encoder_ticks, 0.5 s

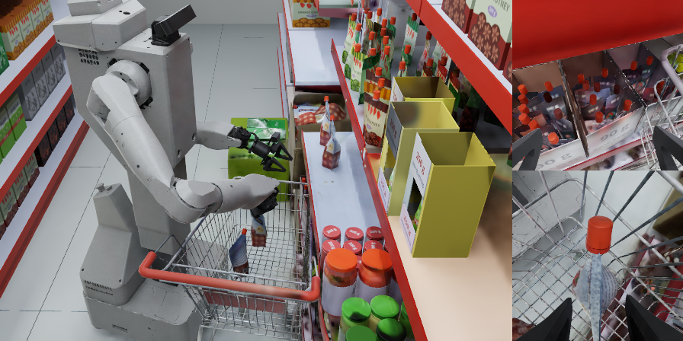R joints -64 -31 105 94 -6 -2 53, 395 57 -174, -32 38 -87, 61 78 11, 43. L joints -31 4 3 -125 5 26 1, 443 254 -60, 93 0 -38, -1 -100 -1, 89. Camera 948 -1444 1116, -29 77 -56, 94 35 0
1325,1694,3238,3114,1984,2031,2649,43,1693,2099,2084,626,2101,2345,2057,89

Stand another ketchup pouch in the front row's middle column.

1378,1699,3193,3088,2025,2039,2669,0,1695,2099,2083,624,2101,2349,2056,90
